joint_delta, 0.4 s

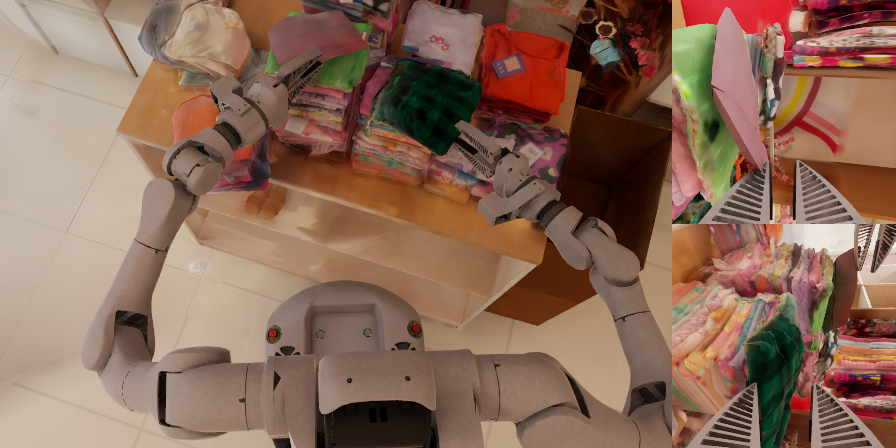R joints -105 -55 20 -113 -37 26 5, 533 -241 283, 81 55 -20, 16 12 98, 48. L joints 60 44 11 -117 -147 11 31, 643 62 405, 74 -65 -15, 15 -6 99, 21. Camera -49 48 1365, 34 -1 -94, -4 -100 0

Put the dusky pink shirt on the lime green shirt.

R377490695411621510655501 L500500500500500500500502
